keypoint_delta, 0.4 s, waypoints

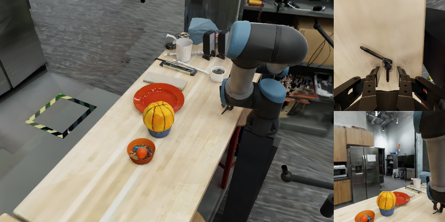R 298 1026 1136, -21 93 -30, 78 -3 -63, 32. Camera 1051, 0 68 73, 100 0 0

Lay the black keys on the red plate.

R502501503497501503504500497
